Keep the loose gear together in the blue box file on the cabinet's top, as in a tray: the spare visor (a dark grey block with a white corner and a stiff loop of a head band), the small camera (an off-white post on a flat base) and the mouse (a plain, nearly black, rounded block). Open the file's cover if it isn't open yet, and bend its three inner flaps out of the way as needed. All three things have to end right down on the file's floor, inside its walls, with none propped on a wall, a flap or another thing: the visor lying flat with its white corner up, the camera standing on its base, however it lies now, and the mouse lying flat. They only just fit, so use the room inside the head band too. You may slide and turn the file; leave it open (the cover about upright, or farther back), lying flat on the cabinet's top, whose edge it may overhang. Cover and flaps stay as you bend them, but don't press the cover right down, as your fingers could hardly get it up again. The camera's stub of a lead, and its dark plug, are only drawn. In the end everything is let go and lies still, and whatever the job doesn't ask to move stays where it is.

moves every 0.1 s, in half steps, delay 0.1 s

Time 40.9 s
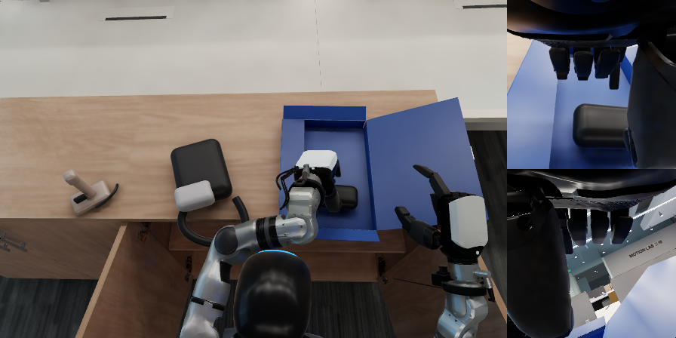C562 R568671329452544576480579442091e575705240 L536694341552585496503503600068e477674299

R445532600488490502500 L445414509499498432500
R446538596488494498500 L436420504511500434500
R446538594487496496500 L430420503518498437500
R440546595487498494500 L418420503529494446500
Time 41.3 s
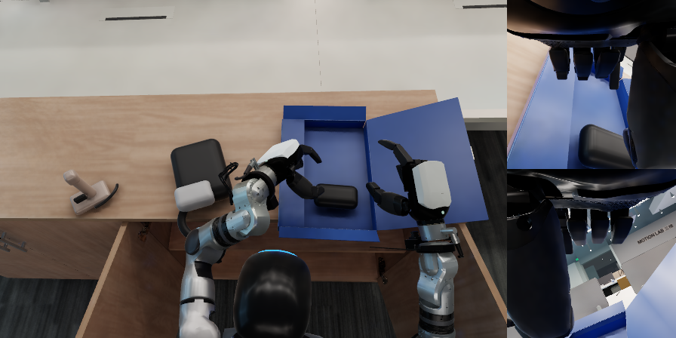C562 R555676345446549569485575435091e576701253 L524685344580559498499504600068e462686300

R436550597487498492500 L409422502536492451500
R431556590486498488500 L395428498545486458500
R432562582484498484500 L385432497550480463500
R440558564486498484500 L368434493557466474500
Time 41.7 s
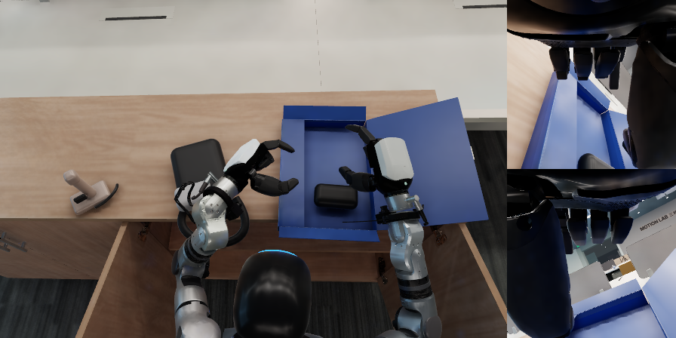C562 R542686361445557561491568428091e571700266 L506678346592535516488487598068e452702293

R450550551488500483500 L358438491562456482500e480584428
R457542538492498485500 L350448482561446492500e489578421
R460532532494498485500 L344456480561436500500
R467520523496498486500 L346464476552428511500
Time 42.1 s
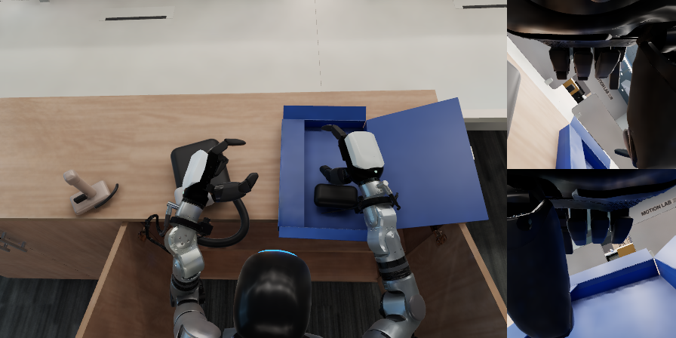C562 R533698367449567553498561421091e566700273 L478673346582517554455461580068e448716279

R472506518498498488500 L357470475545426516500
R483494512501498492500 L363474474533424518500
R493482511505500495500 L366482475526424517500
R495476509508500497500 L366488475516422514500
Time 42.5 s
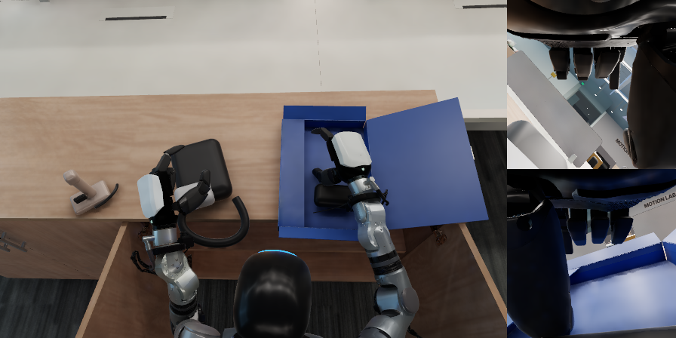C562 R530702368451571550501558418091e564700276 L450671344544509589429443541068e448722269

R495474507508500497500 L368500479510422511500
R495474507508500497500 L369508483501420504500
R495474507508500499500 L369516485496420497500
R497480504 L373520487492422485500
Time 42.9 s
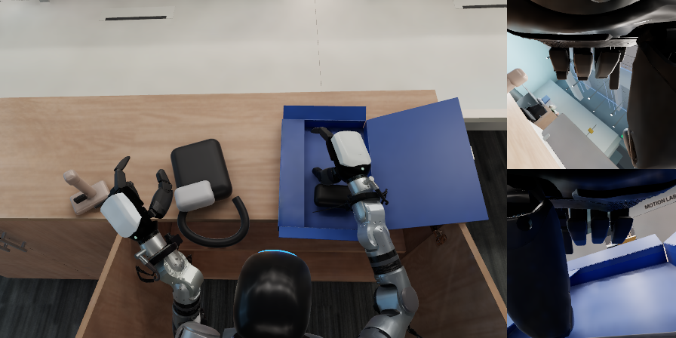C562 R529701369451571551502559419091e564699276 L425673341496507600419442501068e450722271

R499484504 L377526488487424480500
R501488504 L394528490485434476500
R500492502 L410530494484444472500e528452573
L427530498484454470500e531446568
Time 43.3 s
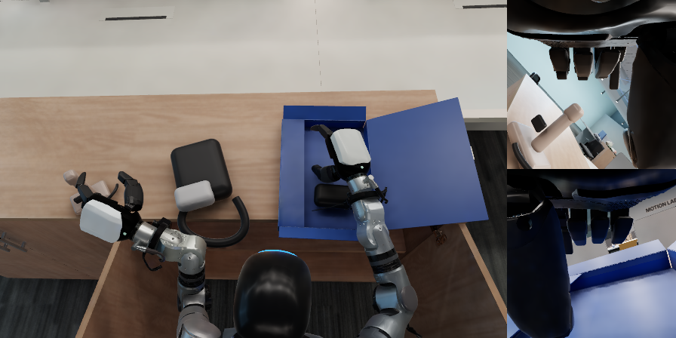C562 R529700369451570552502561420091e564699276 L404677340456518588416456468068e453714283

L433528499484460468500
L442526502483468466500
L448524503485474466500
L460518503488482469500
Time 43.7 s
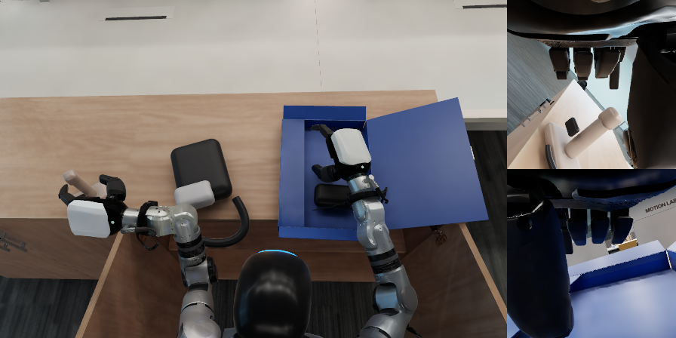C562 R529699369451570552502561421091e564699276 L393682339445535576417472453068e457705293

L470514504491488475500e502438528
L482504504492494485500e504456518
L490492503495496495500
L495480505497500504500
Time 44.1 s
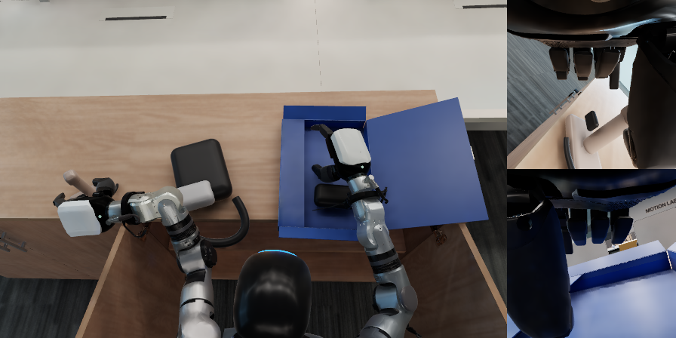C562 R529699369451570552502561421091e564699276 L387689339448551569416488447068e457694298

L499470504499500510500
L500466502500500512500
L503464504502502512500
L503464506502502512500
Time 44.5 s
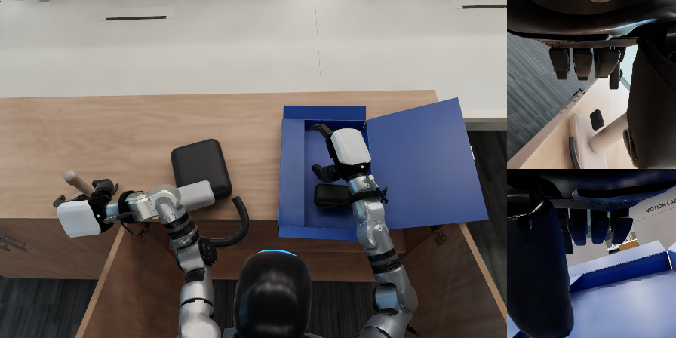C562 R529699369451570552502561421090e564699276 L386690339449552568417488446068e457693299

L503462504502502514500
L502470502502502512500
L500480502501500508500
L500490502
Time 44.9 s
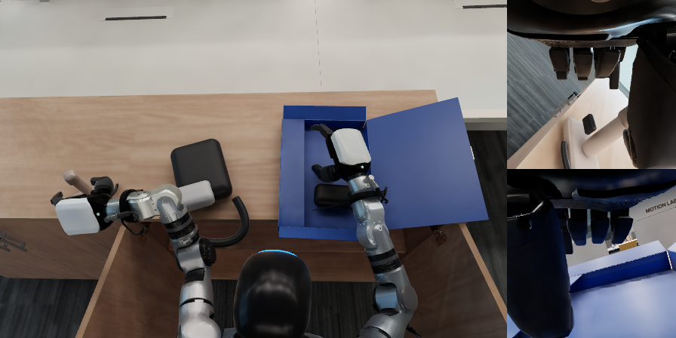C562 R529699369451570552502561421090e564699276 L387686339447549569417484447068e457693299

hold
hold
hold
hold
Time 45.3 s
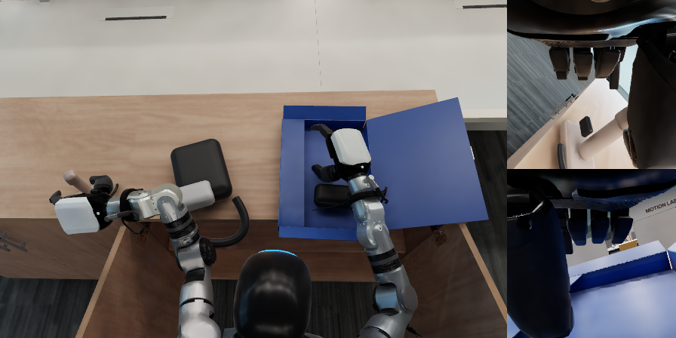C562 R529699369451570552502561421090e563699277 L387685340446549568417484446068e457693299

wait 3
R490508501496496497500
R480516503493494495500
R467524506491492493500
R452528506489488493500
R452510504493486493500
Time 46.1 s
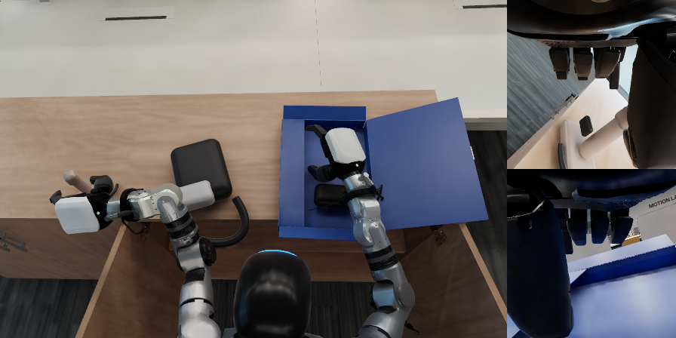C562 R524702370450573547506558418090e562698279 L387685340446549568417483446068e457693299

R456492504497486492500
R476468499503486494500
R487448496507486495500
R483440494508488499500
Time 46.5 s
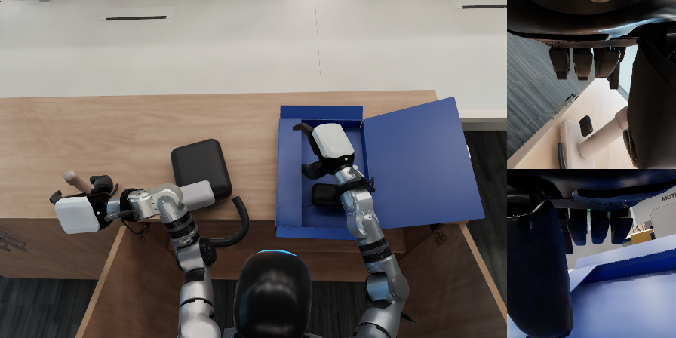C562 R519698370450575544515557419090e559695282 L387685340446549568417483446068e457693299

R475436497504490503500
R466438499505492505500
R460444499503494506500
R452458500503494508500
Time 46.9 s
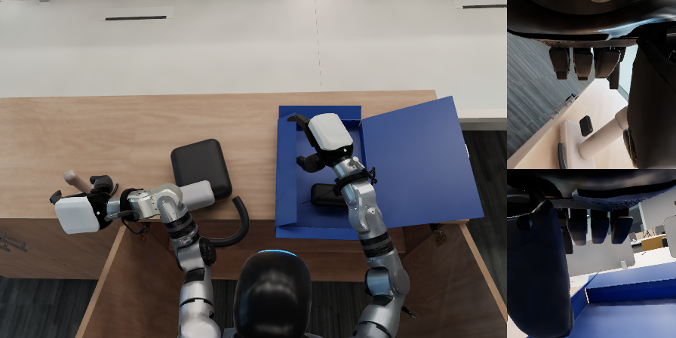C562 R514688370447572544518560422090e558692284 L387685340446549568417483446068e457693299

R444466501501494508500
R438482502501494506500
R438496504501496506500
R444514507
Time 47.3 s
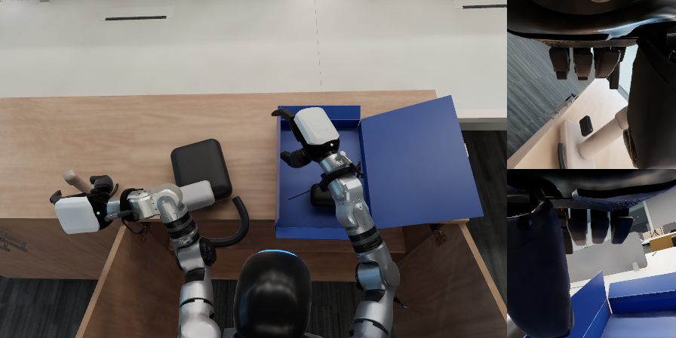C562 R503684370441569542517562423090e553691287 L387685340446549568417483446068e457693299

R448526507502498502500
R454532506
R458536506
R462520505500500500500
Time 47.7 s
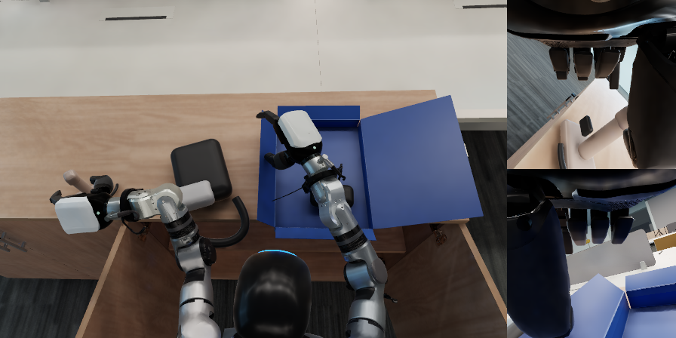C562 R495688371439567543517563424090e548692288 L387685340446549568417483446068e457693299

R466504502
R480498503
R490496501
R496500501
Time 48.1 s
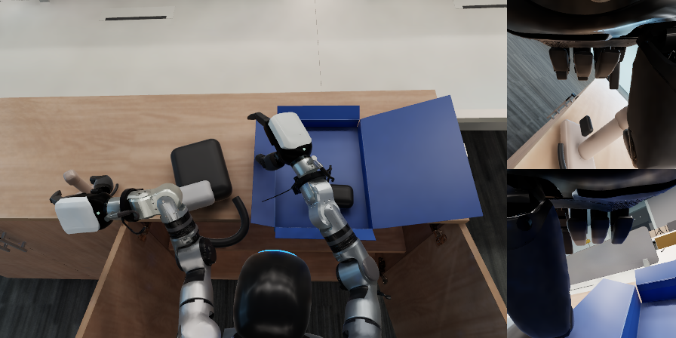C562 R491688372439567542516563424090e545693289 L387685340446549568417483446068e457693299

R494500499
R494500499
R494500499
R496500499
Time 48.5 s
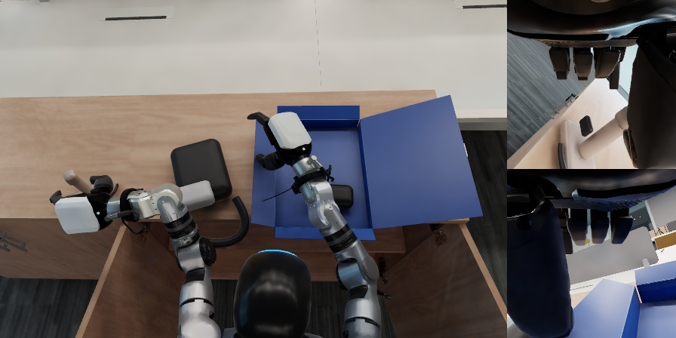C562 R491688372439567542516563424090e545693289 L387685340446549568417483446068e457693299

hold
hold
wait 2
R494492497
R487482494502498498500
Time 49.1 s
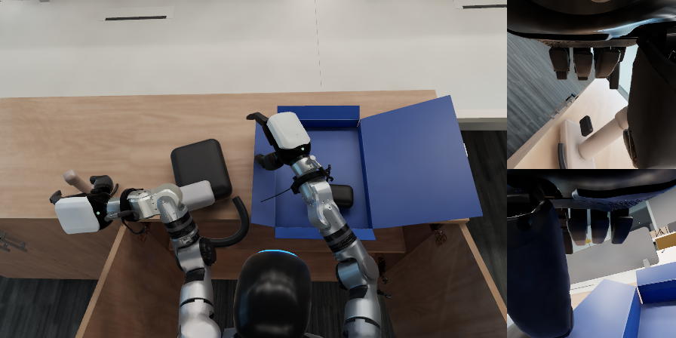C562 R490688371439567542517563424090e544692289 L387685340446549568417483446069e457693299

R474466485503498494500
R461456479503496492500
R438452460504494485500
R424454447503494479500
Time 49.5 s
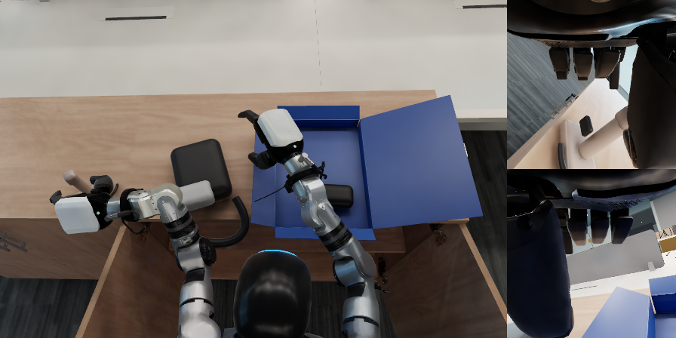C562 R483681368442570542522563426090e541688291 L387685340446549568417483446069e457693299

R416472428501496480500
R415490421499500480500
R424512415492502487500
R437524418489506491500
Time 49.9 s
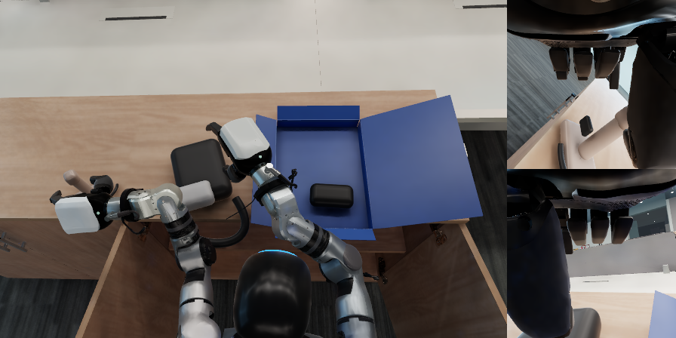C562 R465677352448577538534559427090e533684292 L387685340446549568417483446069e457693299

R461536435481508496500
R480540452479512497500
R497536476482512498500
R505530491486512500500
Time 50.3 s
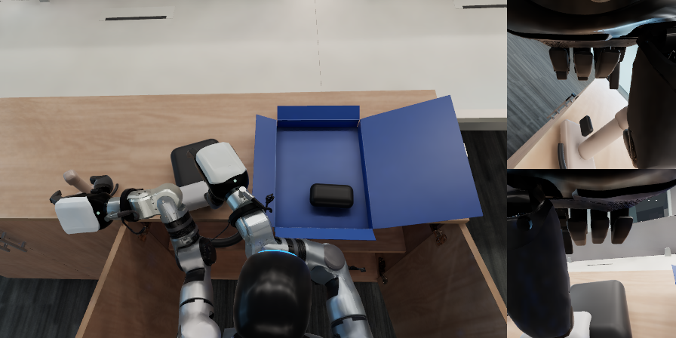C562 R458684341452582530534549419090e526682291 L387685340446549568417483446069e457693299

R510518503492508501500
R509508505
R507502507
R507502509
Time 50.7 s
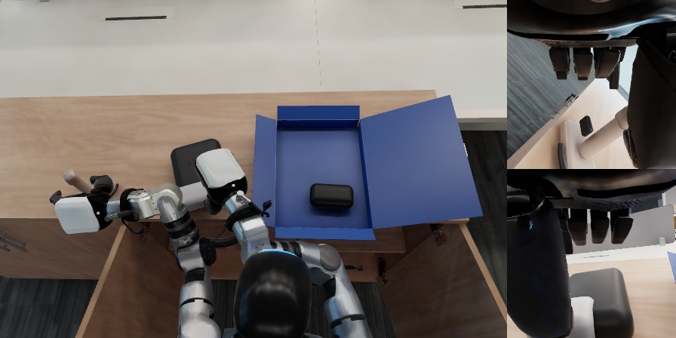C562 R458686340452583527532546417090e525682291 L387685340446549568417483446069e457693299

R507502509
R507502509
R507502507
R505502505
R503502504
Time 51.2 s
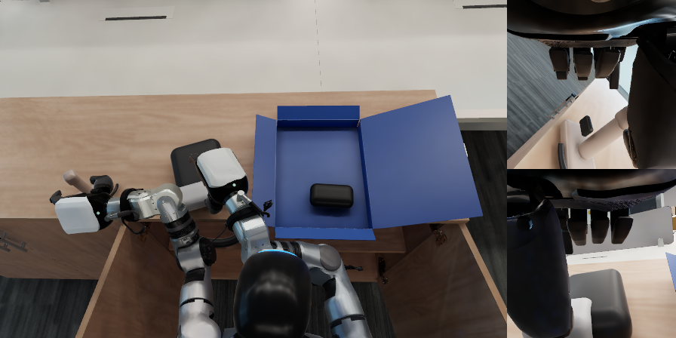C562 R458685341452583529531546417090e525682291 L387685340446549568417483446069e457693299

R502502502
hold
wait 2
R500510500
R498520500
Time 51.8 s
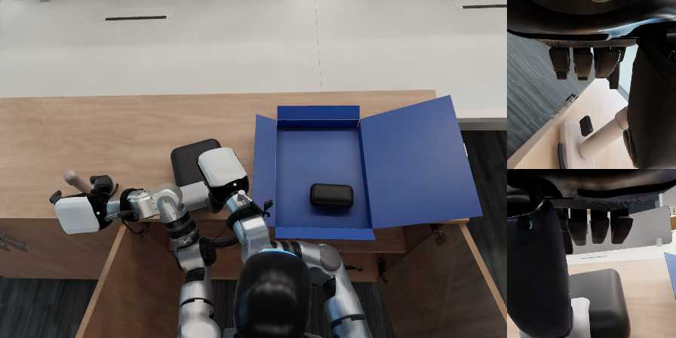C562 R459686341452583528530546417090e525683291 L387685340446549568417483446069e457693299

R496540501
R494552499504500499500
R494554499
R494546497
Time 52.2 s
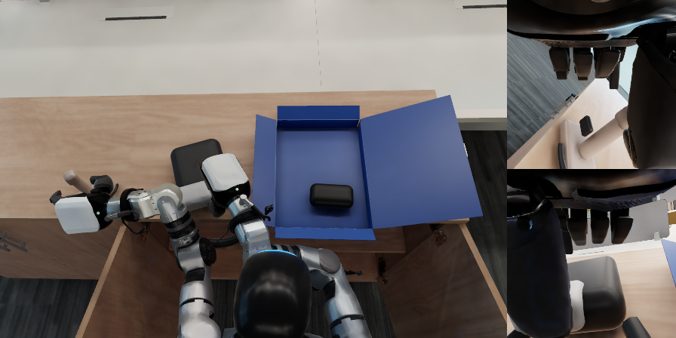C562 R459695341452583528529545415090e525688290 L387685340446549568417483446069e457693299

R494532497
R491522495
R491508495
R494500497
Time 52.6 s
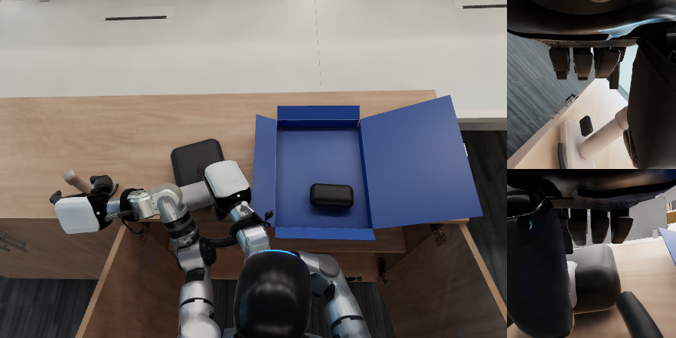C562 R460701342453583529528545416090e526694289 L387685340446549568417483446069e457693299

R494498497
R493498495
R495498495
R496498497
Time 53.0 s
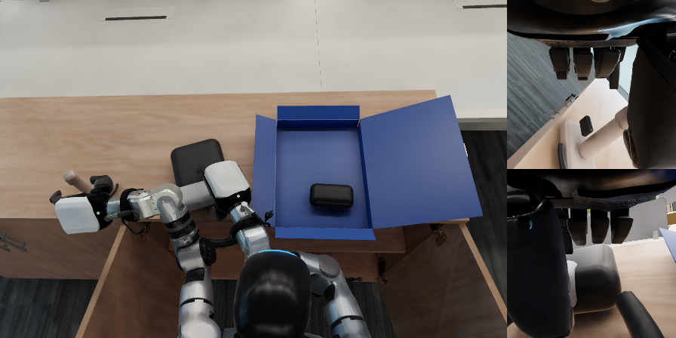C562 R459701342453583529529546416090e526694289 L387685340446549568417483446069e457693299

R496498497
R498498498
hold
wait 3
R498500498500500500460
